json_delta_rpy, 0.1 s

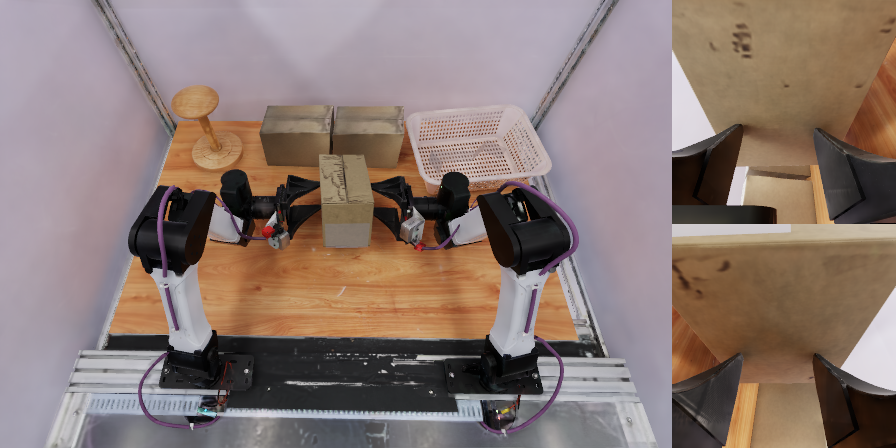R 383 -56 129, 0 100 -1, 31 1 95, 69. L 384 83 134, 1 -100 -1, -26 1 -97, 70. Camera -117 14 859, 51 2 -86, 2 -100 -2

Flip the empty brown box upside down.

{"right": {"position": {"x": -3.3, "y": 0.7, "z": 3.1}, "rotation": {"roll": -0.4, "pitch": 7.8, "yaw": -0.3}, "grip": 0.82}, "left": {"position": {"x": -3.6, "y": 1.4, "z": 4.1}, "rotation": {"roll": 0.3, "pitch": 8.0, "yaw": 0.2}, "grip": 0.81}}
